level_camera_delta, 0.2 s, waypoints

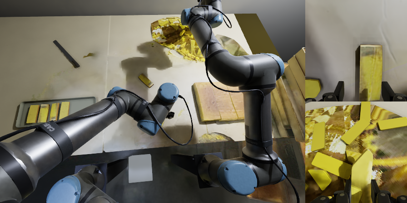R 335 655 874, 0 92 39, 98 8 -18, 30. L 70 707 186, 0 100 0, 95 0 -32, 57. Camera 765, 4 93 36, 100 -4 0

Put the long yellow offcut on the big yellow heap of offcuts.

R515501515502499499470 L515513498500501500499
